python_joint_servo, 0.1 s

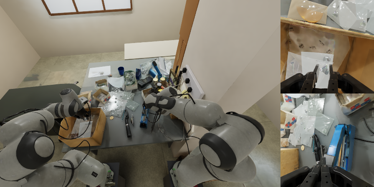R joints 36 -13 -9 -150 47 157 -8, 444 -53 222, 24 46 -85, -7 -87 -49, 0. L joints -25 -21 48 -149 22 132 -6, 381 463 180, -1 0 -100, 17 -98 0, 26. Camera -114 -21 1082, 64 1 -77, -2 -100 -3
right.servo_j([0.621, -0.222, -0.155, -2.619, 0.819, 2.732, -0.134])
right.gripper.move(0.000)
left.servo_j([-0.441, -0.364, 0.843, -2.605, 0.389, 2.305, -0.098])
left.gripper.move(0.026)

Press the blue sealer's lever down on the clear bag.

left.servo_j([-0.447, -0.350, 0.849, -2.601, 0.381, 2.315, -0.092])
left.gripper.move(0.046)
